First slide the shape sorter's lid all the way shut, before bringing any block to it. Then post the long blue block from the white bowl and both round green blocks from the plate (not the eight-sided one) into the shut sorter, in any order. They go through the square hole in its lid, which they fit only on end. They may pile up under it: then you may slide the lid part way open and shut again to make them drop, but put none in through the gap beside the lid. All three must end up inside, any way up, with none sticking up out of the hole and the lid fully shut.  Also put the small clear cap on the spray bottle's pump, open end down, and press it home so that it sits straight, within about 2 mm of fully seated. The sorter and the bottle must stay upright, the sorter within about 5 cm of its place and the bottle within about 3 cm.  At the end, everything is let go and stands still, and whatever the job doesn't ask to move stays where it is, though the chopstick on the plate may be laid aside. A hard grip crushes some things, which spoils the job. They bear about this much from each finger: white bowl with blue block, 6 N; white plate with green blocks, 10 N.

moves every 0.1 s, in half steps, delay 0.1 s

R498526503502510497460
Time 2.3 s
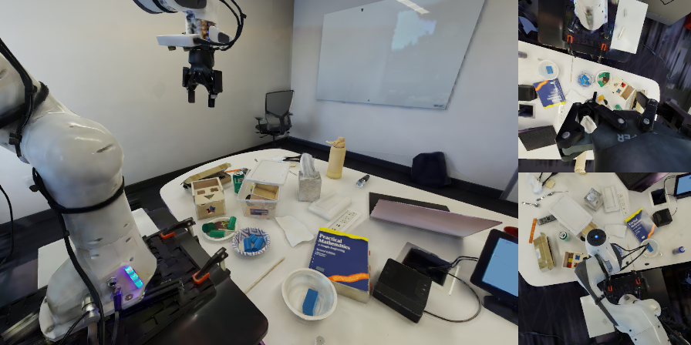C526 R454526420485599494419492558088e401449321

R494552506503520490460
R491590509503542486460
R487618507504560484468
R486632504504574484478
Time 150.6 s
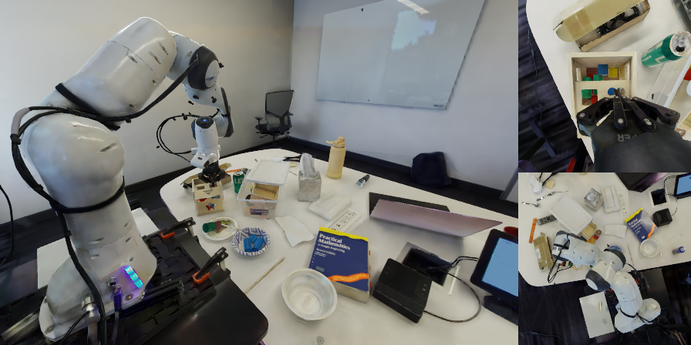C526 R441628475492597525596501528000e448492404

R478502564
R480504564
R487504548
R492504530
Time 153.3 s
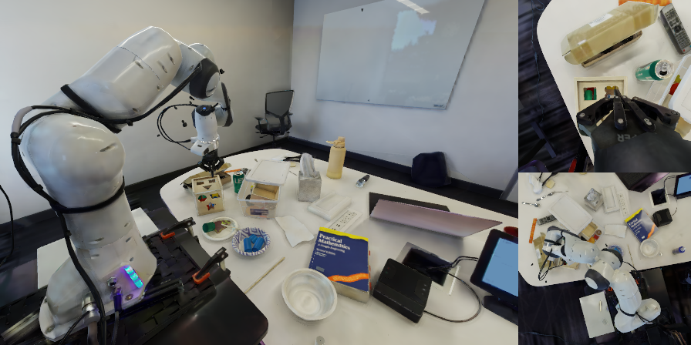C526 R439617486491596525596501529000e449494404

R513382382
R514386380
R516396385
R509432409
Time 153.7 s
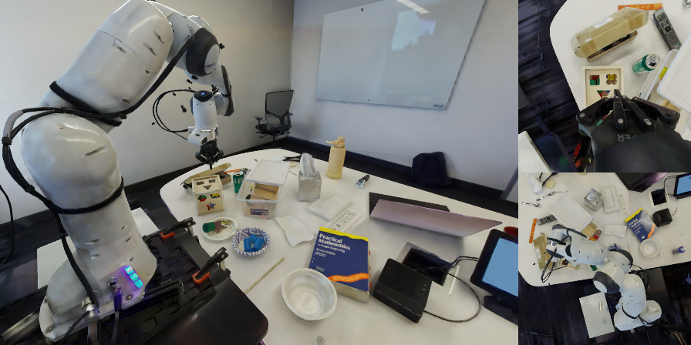C526 R441602476490596525595502530000e451481395

R501464432
R492488452
R487500465
R488502473
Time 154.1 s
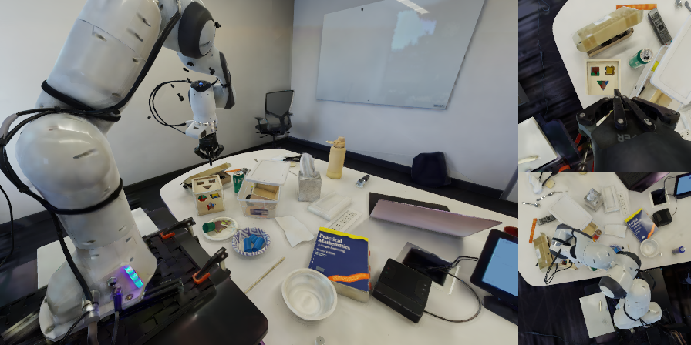C526 R443595468491596525595501530000e451473388

R495500481
R500496491
R507494499
R507496504
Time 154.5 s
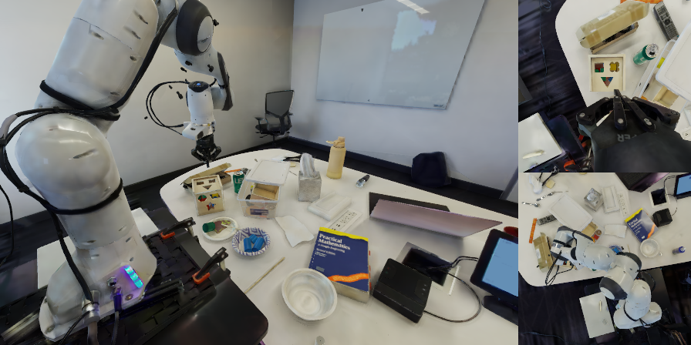C526 R440596465491597523595502530000e450472387

R507498504
R503502504
R499504502
R497504501
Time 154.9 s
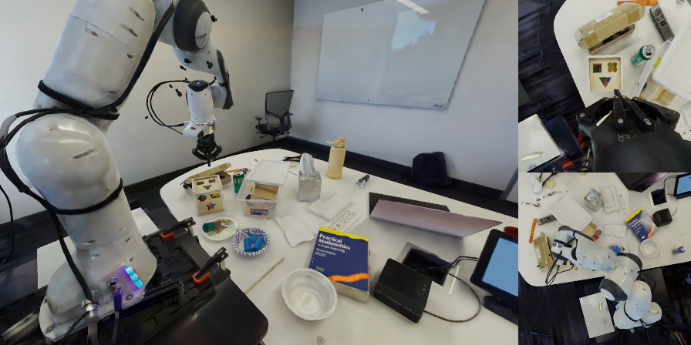C526 R442595465492597524596501529000e450471386

R497504501
R496502503
R496502503
R496502503
R498502503
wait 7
R506502501e504504500
R521504500501502498500e505502498
R543506497501504494500e507500495
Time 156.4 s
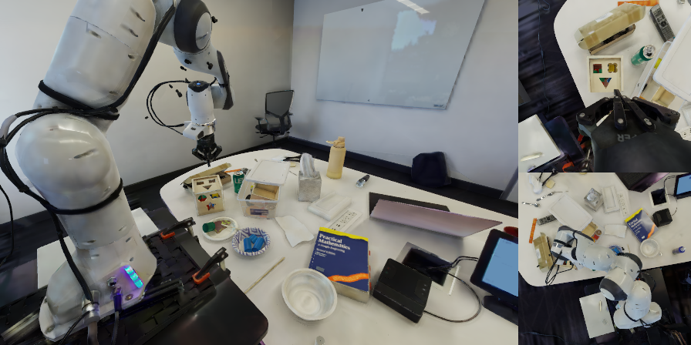C526 R441595466492597525596501529000e450471386

R569508495504506489500e509496489
R600510494507508483500e511494483
R627508490509512480500e514490478
R647506483510514478500e516488472
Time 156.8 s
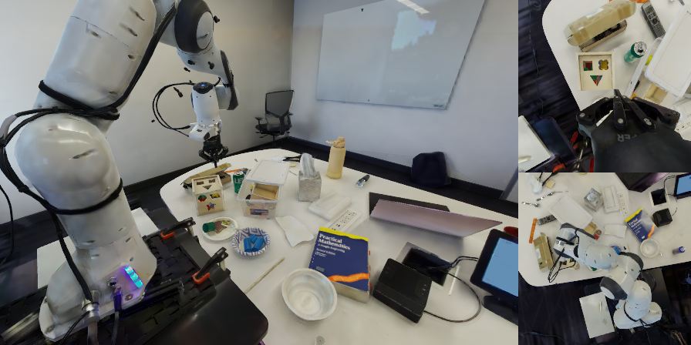C526 R449597466496597525596497527000e451471386

R663502474512514475500e516484468
R677498466513514473500e512478461
R685490456514514471500e511474456
R690480446517514470500e507468451
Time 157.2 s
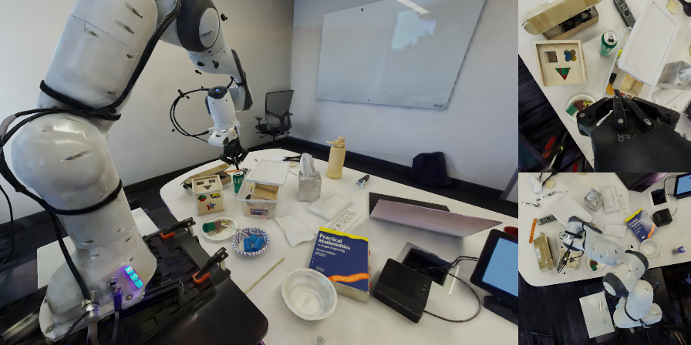C526 R474599464509595529597485521000e455472383

R691472437516514472500e505464446
R686464425515512474500e502462444
R680460415514508476500e499462440
R671458407513506477500e498460437
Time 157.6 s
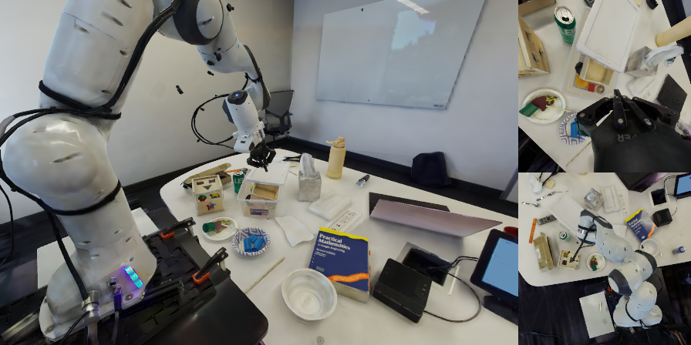C526 R506598456526591533594469512000e458470378

R658458398512504482500e495460435
R638460387510502487500e493460434
R623464378508502490500e489460434
R603468368505500496500e484460434
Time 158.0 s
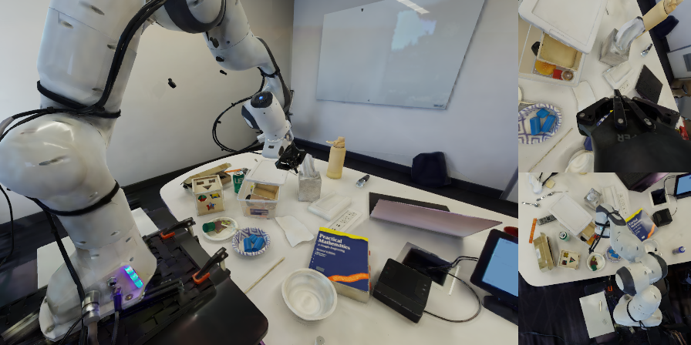C526 R536594441538585536590456507000e462468370

R581474359e482460433
R561480353501500507500e479460431
R536488349498500512500e477460430
R514496343495500518500e473462433
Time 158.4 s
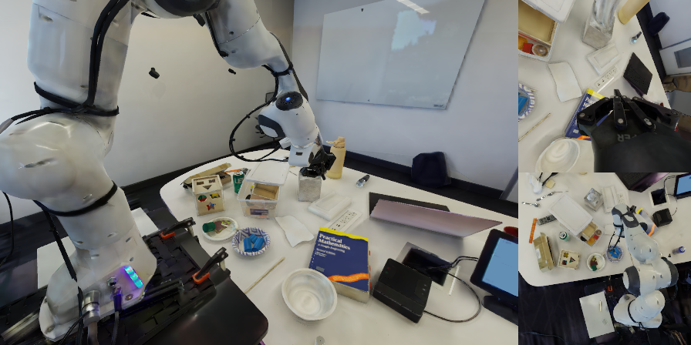C526 R559590417543583535587452506000e463464360

R493504340492502523500e471462438
R474510337488504525500e467464440
R456514336487506527500e464466441
R440520336488508530500e462466445
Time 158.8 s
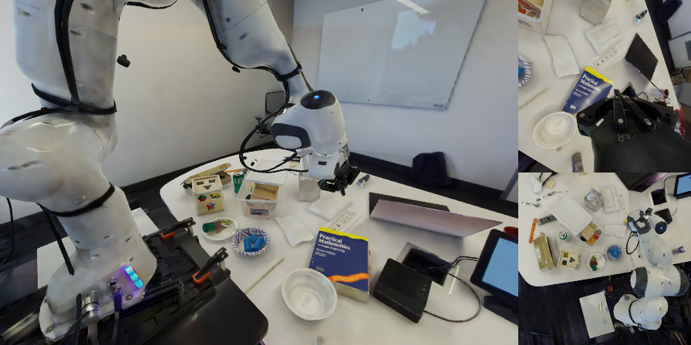C526 R565591391538588530591458507000e462462352

R426522337486508533500e461468446
R415522340486510533500e459470450
R405520346483512534500e457470453
R395520355483514534500e455472457
